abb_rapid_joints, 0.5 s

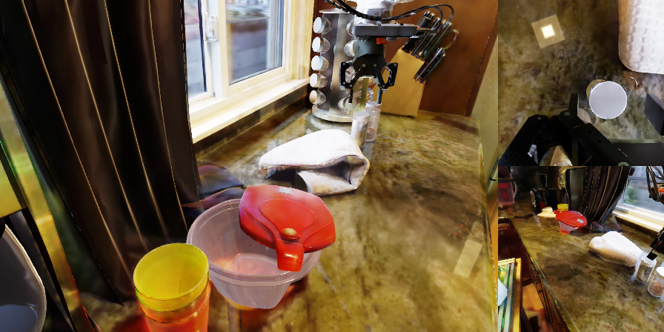R joints -12 20 -12 -98 14 104 26, 554 -189 128, -18 24 -95, 81 58 -1, 68. Camera 211 599 371, 62 -63 -47, -72 -70 -1
MoveAbsJ [-12.4,20.5,-11.7,-97.7,13.5,103.6,25.5], vmax, fine, tool0;
g_MoveTo 68.2;

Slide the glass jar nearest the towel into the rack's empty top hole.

MoveAbsJ [-12.8,20.8,-11.1,-98.3,13.6,104.7,25.4], vmax, fine, tool0;
g_MoveTo 68.4;
